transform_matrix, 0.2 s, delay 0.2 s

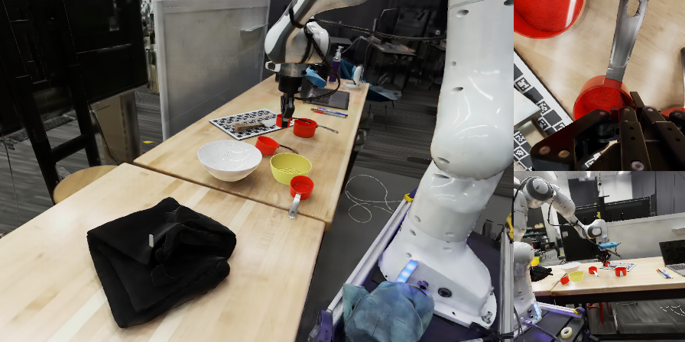R 520 -257 73, -1 0 -100, -67 74 1, 5. Camera 35 587 469, 48 -70 -53, -79 -61 8
matrix: -0.742 -0.670 -0.008 0.520 -0.670 0.742 0.002 -0.257 0.004 0.007 -1.000 0.073; gripper: 0.005

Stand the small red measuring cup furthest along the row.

matrix: -0.763 -0.645 0.037 0.524 -0.645 0.764 0.028 -0.302 -0.047 -0.002 -0.999 0.090; gripper: 0.000
